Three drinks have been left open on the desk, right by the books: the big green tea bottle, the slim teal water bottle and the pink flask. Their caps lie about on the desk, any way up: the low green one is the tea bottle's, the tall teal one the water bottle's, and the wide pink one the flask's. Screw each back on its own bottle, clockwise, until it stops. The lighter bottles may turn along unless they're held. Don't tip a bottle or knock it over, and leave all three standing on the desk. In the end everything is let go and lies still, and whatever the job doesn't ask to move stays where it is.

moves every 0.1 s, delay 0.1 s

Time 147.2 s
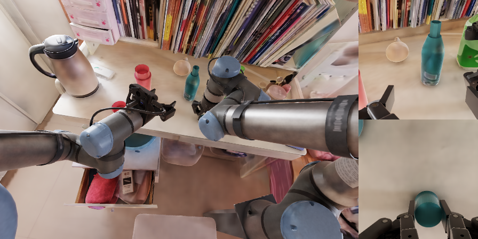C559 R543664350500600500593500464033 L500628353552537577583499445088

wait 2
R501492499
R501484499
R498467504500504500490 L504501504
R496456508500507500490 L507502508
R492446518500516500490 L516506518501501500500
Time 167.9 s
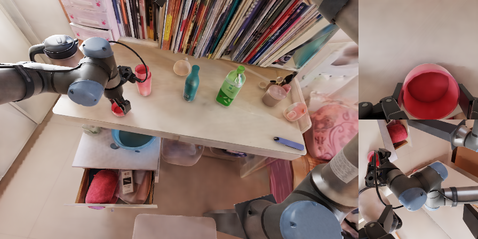C559 R487555365445571456484439423086 L449664358500600500581500441068

L500498498500500500460
L500499500500500500460
L500498499
L500498500
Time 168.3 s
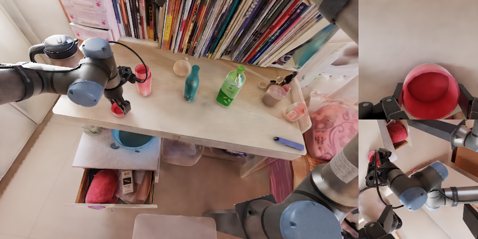C559 R487555365445571456484439423086 L449664357500600500581500441068

hold
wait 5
L500490500
L500480500
L503463502506501497490
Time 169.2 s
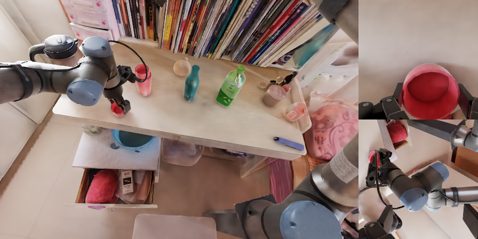C559 R487555365445571456484439423086 L449662357500600500581500441068

L507455502511502494490
L512450503522504488490
L516452503528505484490
L517452503533506482490
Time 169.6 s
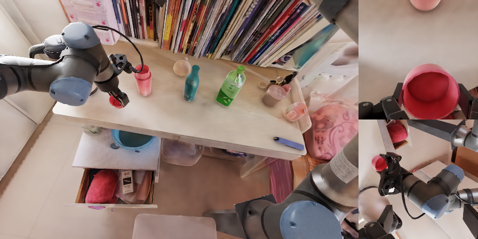C559 R487555365445571456484439423086 L452646358510598517579503439068

L518452503532506482490
L517452502532506482490
L518452502532506482490
L518451502532506482490
